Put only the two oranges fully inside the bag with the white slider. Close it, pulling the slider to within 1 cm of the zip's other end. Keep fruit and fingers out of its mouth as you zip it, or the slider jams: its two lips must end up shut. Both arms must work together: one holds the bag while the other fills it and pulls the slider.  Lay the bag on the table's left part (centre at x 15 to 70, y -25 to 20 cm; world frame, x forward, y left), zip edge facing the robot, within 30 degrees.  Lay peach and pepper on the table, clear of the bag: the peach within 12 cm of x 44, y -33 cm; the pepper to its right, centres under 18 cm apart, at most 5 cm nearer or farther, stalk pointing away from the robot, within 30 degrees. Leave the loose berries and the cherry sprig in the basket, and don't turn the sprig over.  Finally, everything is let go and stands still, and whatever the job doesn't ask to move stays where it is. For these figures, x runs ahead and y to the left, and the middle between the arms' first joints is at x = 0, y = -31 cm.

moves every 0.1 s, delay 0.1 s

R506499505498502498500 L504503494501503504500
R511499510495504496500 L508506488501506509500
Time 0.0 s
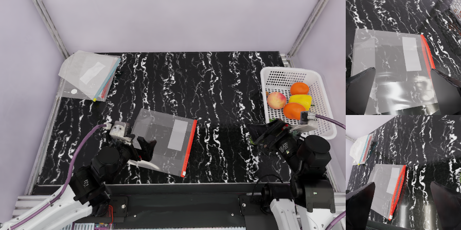C560 R566678343472520594579560511088 L472698344545519588587469462089

R525497521489508492500 L517512476503513520460
R536492530486510488500 L522517467505517529460
R547487538484510485500 L523517465509519537460
R550489540483509483500 L520511468513518540474
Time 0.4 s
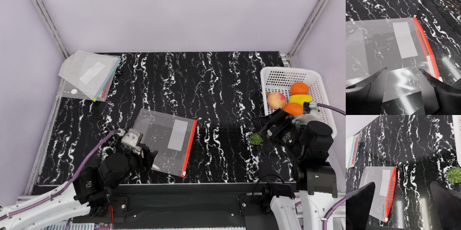C560 R574679349481534592583556497088 L480704335555528579583484447049

R552491540483505483500 L516505476517515541478
R552492539483503482500 L515502480520513541489
R555493538485501482500 L515501483523512540500
R555494537485499482500 L516500484525512539500
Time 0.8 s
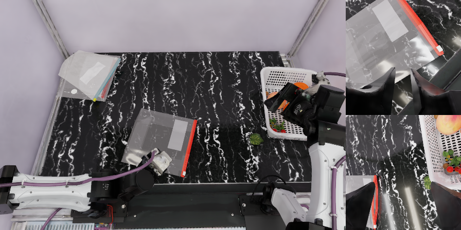C560 R589678364492554584588543481088 L488711323556545569566525429025

R555495536486497482500 L516499485528512538500
R555495535487496482500 L518496486530512537500
R554495535489494482500 L519496486532512535500
R555498535489493483500 L520496487534512535500
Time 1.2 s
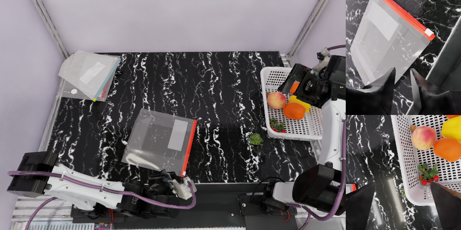C560 R605679378499567574594527478088 L495716316548552571534563430025

R553500533490492483500 L520498488534511531500
R552500531491492484500 L521499490534510529500
R541499522493493486500 L516505497528507520500
R532497514495494489500 L513510503522505513500
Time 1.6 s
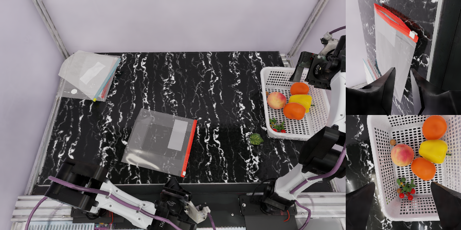C560 R620680391503573568598512483088 L502722311540548578498586448025

R519495503497496492500 L508508507514503505500
R511493498498498495500 L508506507509501500500
R507492496499500496500 L504500506507500498500
R507492496 L503496505506500498500
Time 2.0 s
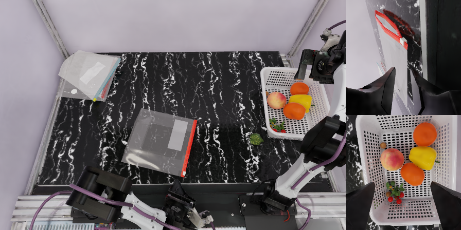C560 R625681394504576565599506487088 L504728311540544581487590458025

R507494497 L500493505506499498500
R506494498 L499492505506499499500
R505494498 L498492505506499499500
R505496499 L498492505506499500500
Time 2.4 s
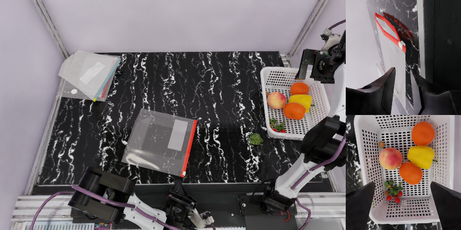C560 R626680394505576565599504487088 L505728311541543581488590458025

R503499499 L498493505505499500500
L498495504504499500500
L498497503
L499499501
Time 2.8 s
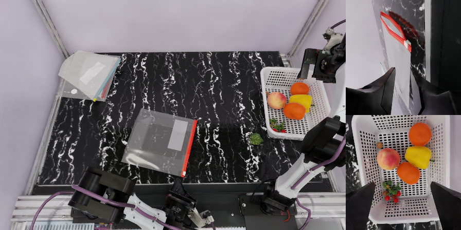C560 R627679394507576565599503486088 L505726312541539583489592462025

hold
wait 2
R501508493498498501500 L500504501
R502515486496496500500 L501508503
R505534468491492501500 L502514506
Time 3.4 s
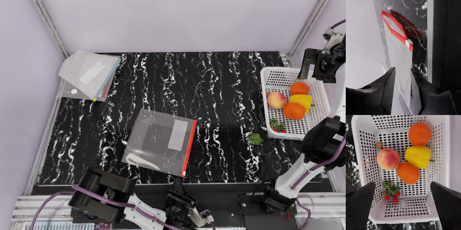C560 R627680393507576565599503487088 L505726312540538583489592463025

R506550452487488502500 L503519509499499500500
R504553452489487502500 L505516509
R503549461493486501500 L507512508
R499544483499488500500 L508507506498501498500
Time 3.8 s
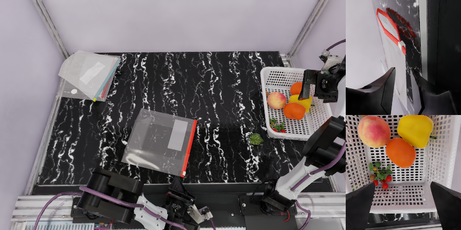C560 R631697378501586551600504492088 L504731316538537585488593464025

R497542501503490500500 L508504505497502498500
R497531510505493499500 L508504506497502499500
R498522514506496499500 L508503508497502499500
R497512513506497500500 L509503510497502499500
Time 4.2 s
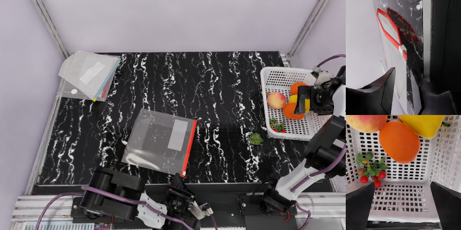C560 R631709374498588548600503498088 L504731319537536585489593465025

R495508510504497501500 L510503511496503499500
R493507506503497502500 L510503508496503499500
R492507504502497503500 L511503505496504499500
R491507503501497503500 L511502500496504498500
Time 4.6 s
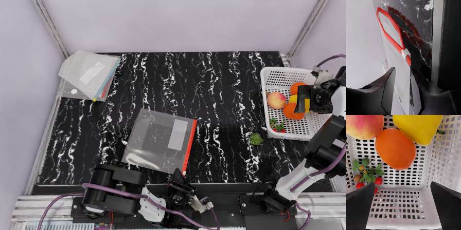C560 R633710377500586551600501499088 L505731323536536586489593465025

R491507502501497503500 L509503498496504498500
R492506501500498503500 L508503497496503498500
R494504501 L506503497496503499500
R497502501 L506503497496503499500
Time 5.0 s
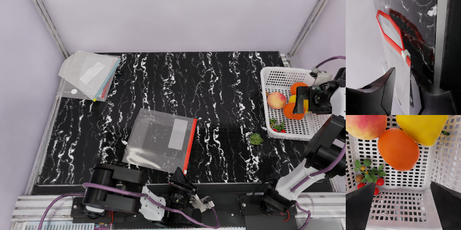C560 R632712377497586551600503500088 L506731324537536586489593465025

R498501501 L506504497496503499500
L505503497497502498500
L504502498498501499500
L502501499
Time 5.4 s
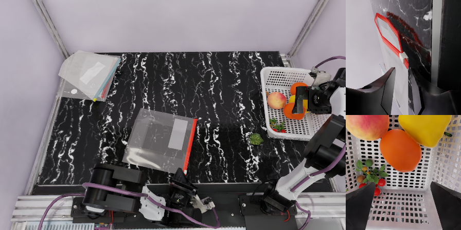C560 R631712377496586552600504501088 L507732323539538584489592463025

hold
hold
hold
hold
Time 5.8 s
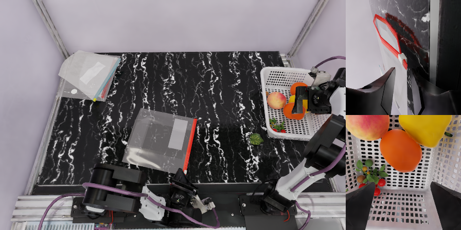C560 R631712377496586552600504501088 L507732323539539583489592463025

R500504501 L500499500500500499475
R499508503 L500499500500500499475
R498517506 L500499500500500499485
R498524509 L500499500500500500495
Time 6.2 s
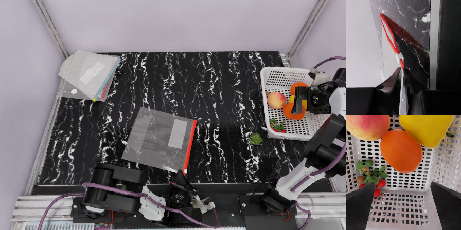C560 R630714377496586551600504501088 L507732323539539583489592463006

R500527513 L500500500500500500495
R502527516
R505523518502502498500 L500493501
R506520517503502497500 L501487503499500500496
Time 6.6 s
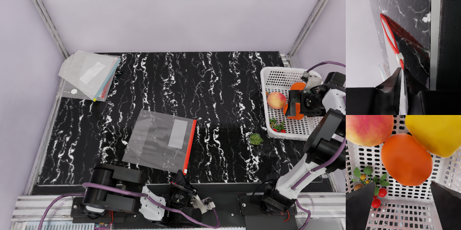C560 R628723380493587550600506503088 L507732323539539584489592463006

R507517515502503497500 L502470507497500500496
R507515514502503497500 L503455510496500501496
R507511511502503497500 L504443513495501502496
R506508508501503498500 L505439513494502503496
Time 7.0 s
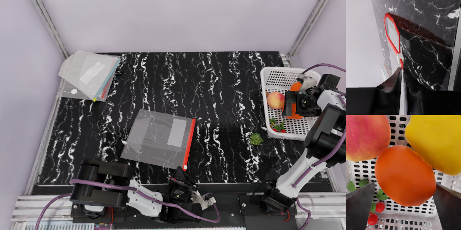C560 R629729384493586551600506503088 L507724326539539583492592461004

R505503505501503498500 L498441514491502507497
R506500503501503498500 L492444515487503511498
R505498502500502498500 L483446517482504513499
R505498501500502498500 L475447519478504515499
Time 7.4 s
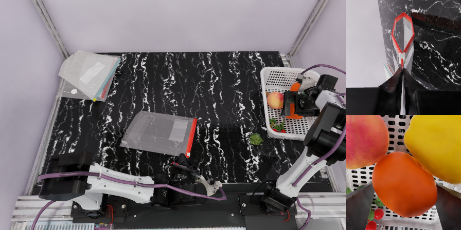C560 R629731386494585551600506503088 L508704331539546580495588452002

R505498500500502498500 L468450522474505516499
R505498500500502498500 L465453523471506517499
R504498500 L462460525468507517499
R503498501 L460465525466508517499
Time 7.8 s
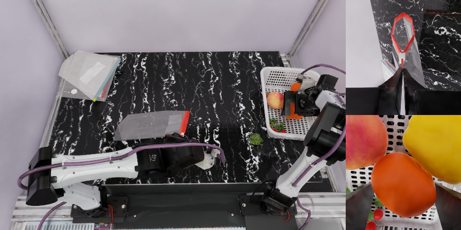C560 R629731386495586551600505502088 L501684342535564569493575434002

R503498501 L460475524465509517499
R502498501 L462486523464510517499
R501498501 L469503518466511515499
R501498501 L476514514468512513499
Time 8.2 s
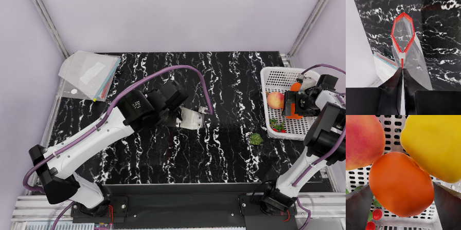C560 R630731385496586551600504501088 L489672357527583549489553416002

R501498501 L488525507473512509499
L498530505478510506499
R500498501 L505531504483509503499
L508529508486507501499
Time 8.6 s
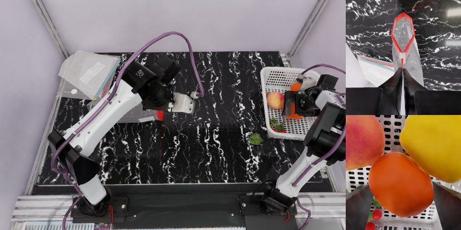C560 R630731385496586551600504501088 L483679364520594527482531406002

R500498501500500500466 L509526511489505500499
R500499501500500500466 L509526513490504500499
R500499501500500500476 L509521510492504499499
R500499501500500500478 L510516508494504498499
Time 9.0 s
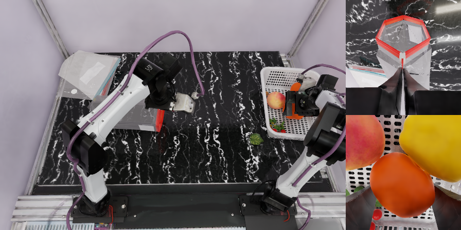C560 R630731385496586551600504501077 L484688367517597516479520404002

R500499501500500500478 L509507504497504497499
R500499501500500500478 L508502501498503497499
L508499499498503497499
L507499499498503497499
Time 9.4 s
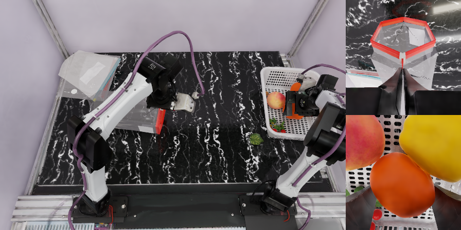C560 R630731386496586551600504501077 L484691369517598514479517404002

L507500499498503497499
L507500499498503497499
L505500499498502498499
L504500499
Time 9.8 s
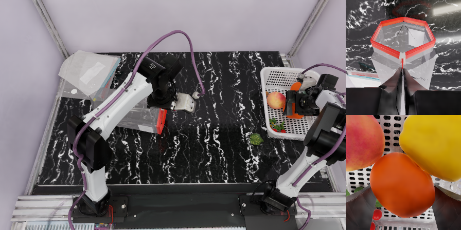C560 R630731386496586552600504501077 L485691369519597513478517404002

hold
L499501498
L498501498
L498500498
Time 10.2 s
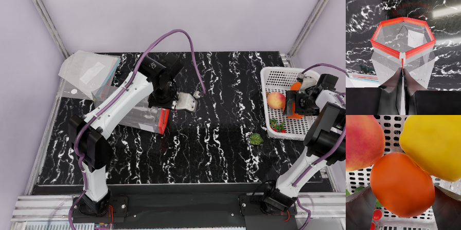C560 R630731386496586552600504501077 L486691369521597512477517404002

L498500498
L498500498
L498500499
hold
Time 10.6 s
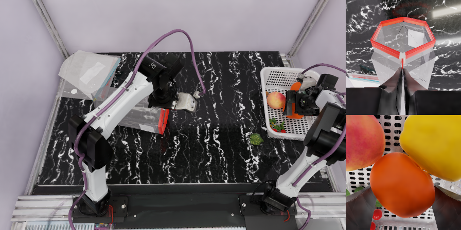C560 R630731386496586551600504501077 L486691369521597512477517404002

hold
hold
hold
hold
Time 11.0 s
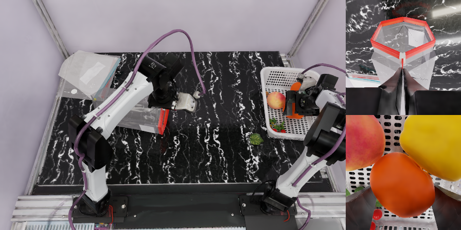C560 R630731386496586551600504501077 L486691369520597512477517404002

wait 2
R500495500
R500489500
R499473501
R497458501
R494439501506503500490
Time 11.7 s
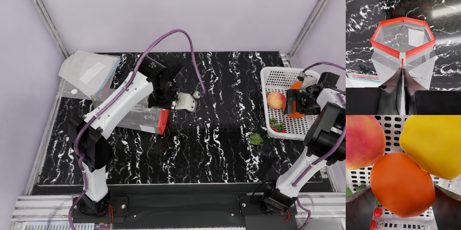C560 R630728386496586551600504501077 L486691369520597512477516404002

R491425500512506500490
R482417497523510502490
R475413498532513504490
R455426497537511509490
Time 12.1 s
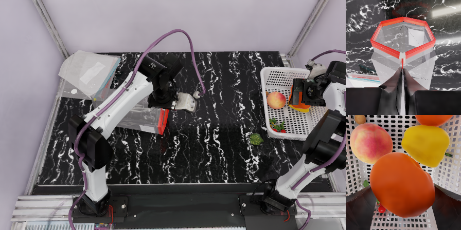C560 R628708387500580560600503495077 L486691369520597512477516404002

R439441498539507514490
R425461499537501520480
R420470501536497523481
R418480500532493526482
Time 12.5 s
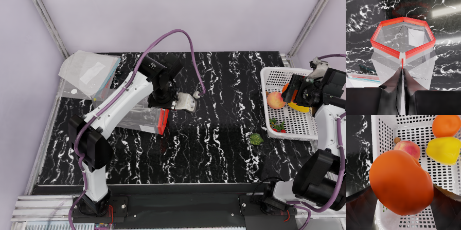C560 R610693384498557582598517490074 L486691369520597512477516404002

R416485499529490529482
R416491498524487531490
R416496495520485533490
R417501493513483534490
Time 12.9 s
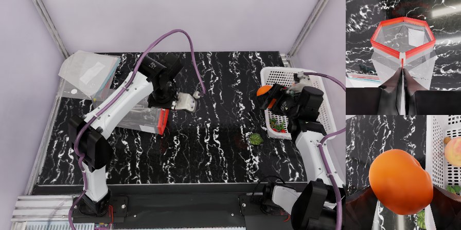C560 R583695381478536591590543505073 L486691369520597512477516404002

R418504490508481535490
R420508489502480535490
R421514487497480535490
R422519485490479534490
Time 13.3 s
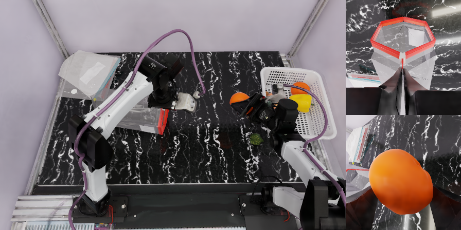C560 R557702377453526584570569518073 L486691369520597512477516404002

R423519483487479533490
R425516484486480531490
R426516483485480529490
R430511487489484524490
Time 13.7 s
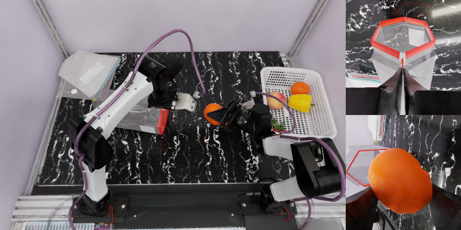C560 R532715371430527567544589510072 L486691369520597512477516404002

R434504494493487520490
R438491507502493515490
R443485516507498512500
R450486518508502508500
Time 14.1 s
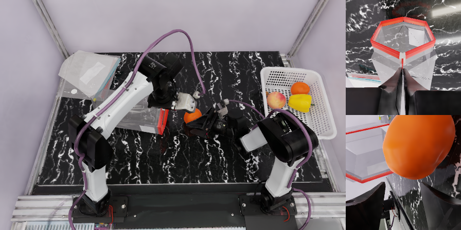C560 R511724366418526550530595500055 L486691369520597512477516404002

R457488518507504506500
R462488519506505504500
R464489518505504503500
R465490517505504502500
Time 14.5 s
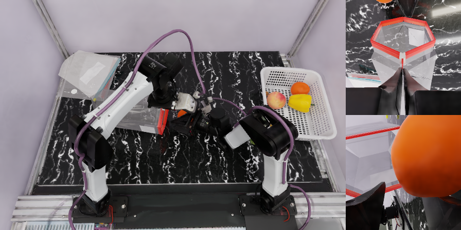C560 R495723369416521550526597503055 L486691369520597512477516404002

R465494515503504501500
R467499514501504500500
R469501513501504500500
R477501511500504500500
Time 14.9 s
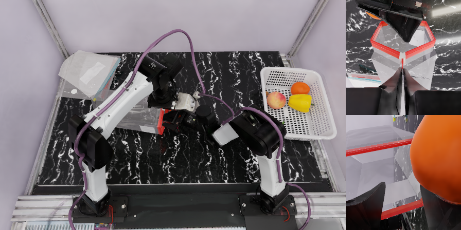C560 R482721372416518551524597506055 L486691369520597512477516404002

R484501509500503500500
R493499507501503500500
R498498506
R501498505502502500533
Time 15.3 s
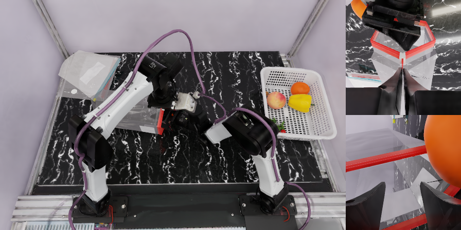C560 R476722374417519552525597505055 L486691369520597512477516404002

R502498504501502500533
R502497504502502500524
R501497503
R501496503
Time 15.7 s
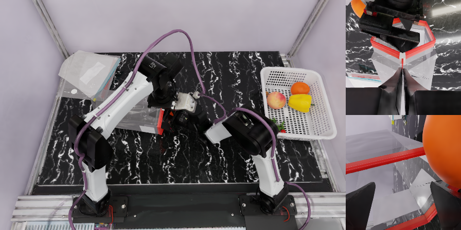C560 R476722374417519553525597504087 L486691369520597512477516404002

R501496502
R500496501
R500496500
R500496500
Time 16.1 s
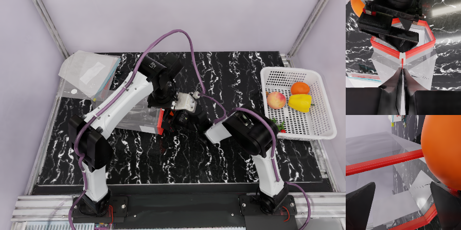C560 R477722375418519554526597504087 L486691369520597512477516404002

R500496500
R500497500
R500498499
hold
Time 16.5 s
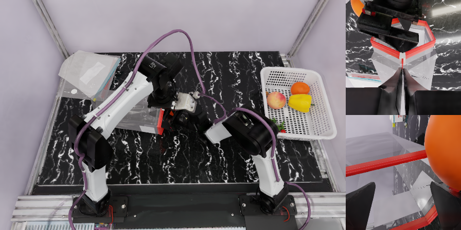C560 R477722375418518554525597505087 L486691369520597512477516404002

hold
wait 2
R506500498
R512499497
R526498493
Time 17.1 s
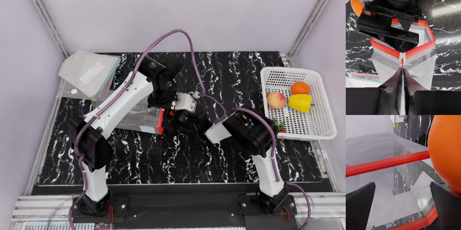C560 R477722375418518554525597506087 L486691369520597512477516404002

R538495490
R546488491497500500500 L500499498
R546483491495501499500 L500497497502500499499
R538479491490502496500 L498489488505500498499
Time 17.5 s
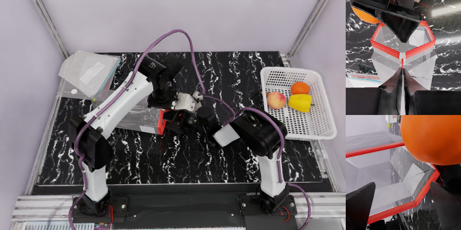C560 R488722373420521556527596503087 L486691369520597511477516404002

R533483489484503492500 L495481479508500497499
R529489489478504488500 L486468470511500497499
R530499488473506486500 L480457464513499496499
R531504490469508484500 L467457468511498497499
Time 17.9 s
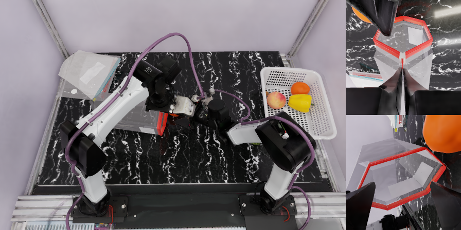C560 R497711372423526558530595497087 L485687364523596516476522405002

R530502494468509484500 L454465473508496500499
R529498498467510484500 L447484480502495503499
R530497500467512484500 L443500485499495505499
R527498502466512483500 L455515494496497506499
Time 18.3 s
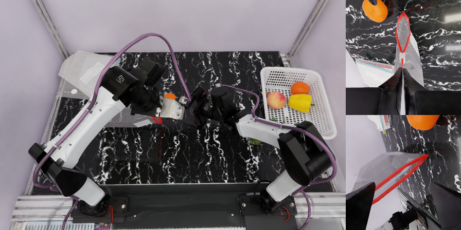C560 R502705373431547555540588475087 L475675357527593526480532407002

R526500502465512482500 L471523501494500505499
R522501505464512481500 L489528508493502504499
R519509507463511480500 L498532513492503503499
R518518506462511479500 L503536518492502503499
